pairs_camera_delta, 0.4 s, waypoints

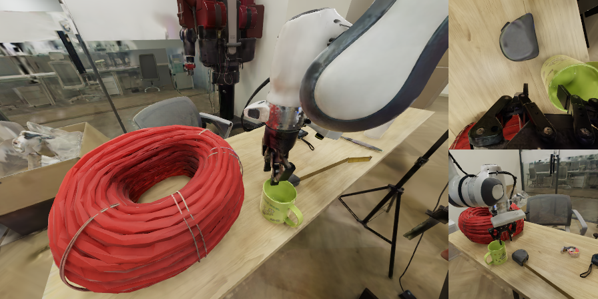R 135 75 423, 2 81 58, 13 57 -81, 48. Camera 408, -4 -82 -58

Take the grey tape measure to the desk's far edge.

position x=+50 y=-49 z=+14 rotation rx=-0.7 ry=-7.2 rz=-5.9 grip=+37
